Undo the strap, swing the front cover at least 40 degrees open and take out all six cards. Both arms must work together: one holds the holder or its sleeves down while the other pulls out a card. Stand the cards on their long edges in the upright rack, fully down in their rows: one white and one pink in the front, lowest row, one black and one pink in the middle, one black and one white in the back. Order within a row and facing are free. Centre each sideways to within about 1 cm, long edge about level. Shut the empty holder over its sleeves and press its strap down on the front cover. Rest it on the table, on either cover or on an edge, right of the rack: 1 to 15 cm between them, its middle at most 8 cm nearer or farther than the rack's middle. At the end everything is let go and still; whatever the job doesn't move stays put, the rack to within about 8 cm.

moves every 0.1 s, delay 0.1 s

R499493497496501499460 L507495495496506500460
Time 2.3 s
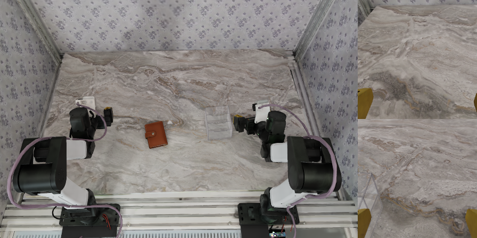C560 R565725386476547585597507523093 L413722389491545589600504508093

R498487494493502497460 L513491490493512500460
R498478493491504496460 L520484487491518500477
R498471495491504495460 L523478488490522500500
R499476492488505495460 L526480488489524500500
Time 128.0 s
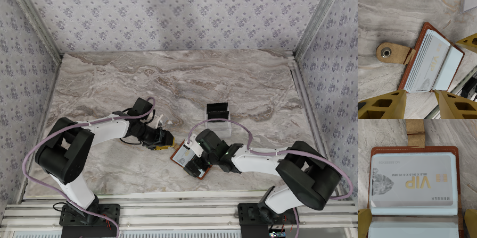C560 R511737345456584532559500580091 L490729351569572491571430493029

R493497503
R494496504
R496496504
R496496504
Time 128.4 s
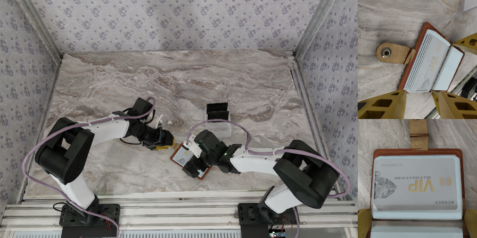C560 R510737345455583533559500581091 L490729351569572491571430493029

R496496504
R497496503
R496496503
R496496503
R496496503
R497496503
R497497502
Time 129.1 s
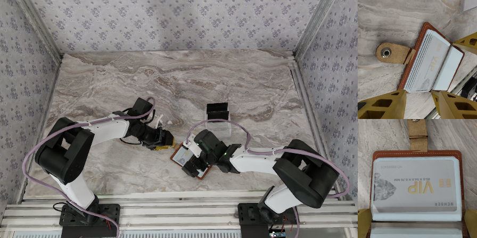C560 R509737345455583533559500580091 L490729351569572491571430493029

R499498501
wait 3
R498501499
R497503498
R497505499
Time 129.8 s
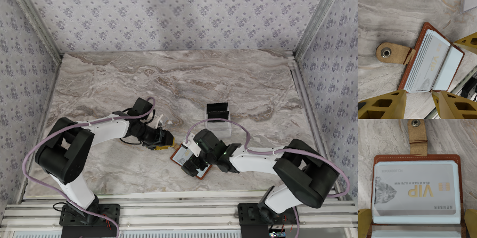C560 R509737345455583533559500580091 L490729351569572491571430493029

R498506500
R499505501
R499503501
hold
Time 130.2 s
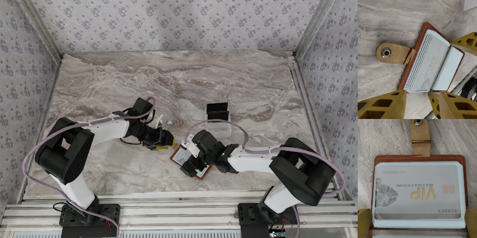C560 R508738345454583533559500581091 L490729351569572491571430493029

hold
R501502500
hold
R501502499
R501502499
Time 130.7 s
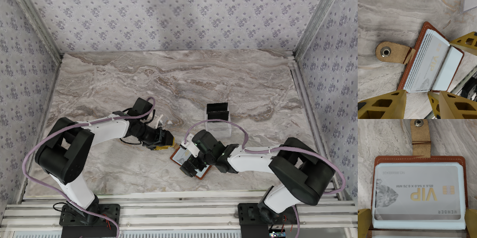C560 R508738345454582533559500581091 L490729351569572491571430493029

R501502499
R502502499
R502502499
R502502499
R502502499
R503503498
R505504496
R505504497
R505504496
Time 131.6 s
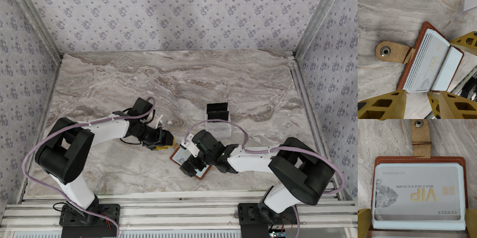C560 R507738346454582534559500580091 L490729351569572491571430493029

R505504496
R505504496
R505504496
R505504496
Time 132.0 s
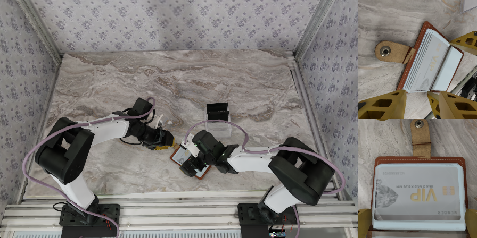C560 R507738346453582534559500580091 L490729351569572491571430493029

R505504496
R505504496
R505504496
R505504497499499497500
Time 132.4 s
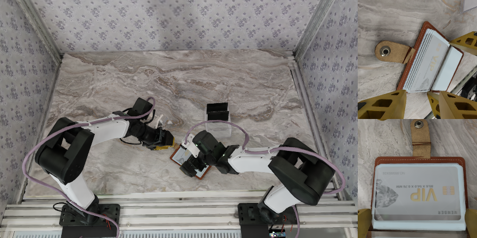C560 R508738346453581534560500580091 L490729351569572491571430493029

R504504497
R503503498
R503502498
R503502498
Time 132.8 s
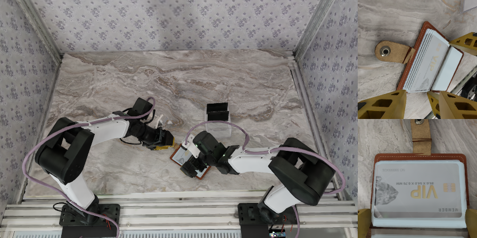C560 R508738345453582534560500580091 L490729351569572491571430493029

R502501499
R498498501
R498498501
R498498501
R498498501
R498498501
R498498501
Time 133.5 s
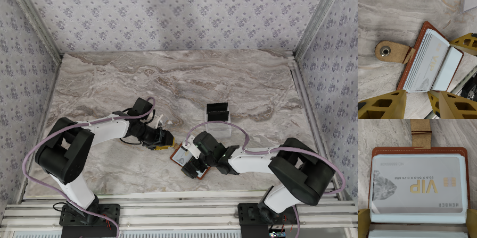C560 R509739345455583533560500580091 L490729351569572491571430493029

R498498501
R498498501
R499499501
R500495500
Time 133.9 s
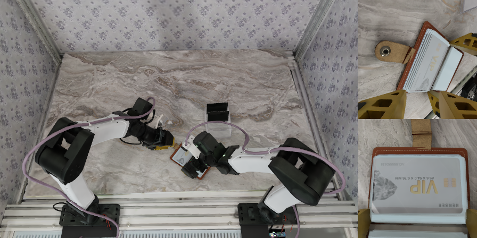C560 R509739345455583533559499581091 L490729351569572491571430493029

R501491499
R505488501500501501500
R508485504500503502500
R502487506500503503500
R496491507501503504500
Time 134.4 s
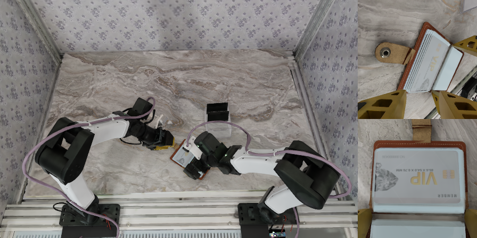C560 R511738343457584532558499581091 L490729351569572491571430493029

R491493507501502504500
R489494507502502504500
R488495508502503504500
R489496507501503504500
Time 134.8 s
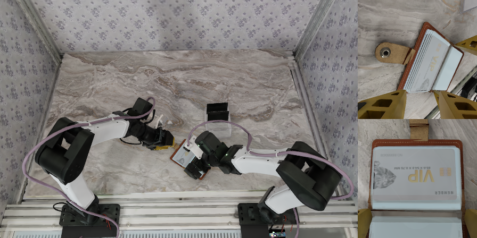C560 R512738343458585532559499581091 L490729351569572491571430493029

R490494508501503505500
R490492509502503506500
R490493509502503506500
R490493509502503506500
R491493508502503505500
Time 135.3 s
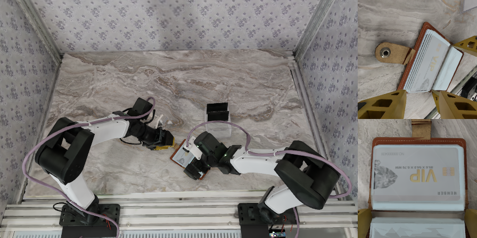C560 R511738343458585532559499581091 L490729351569572491571430493029

R492493507502502505500
R494494505501501503500
R497497503
hold
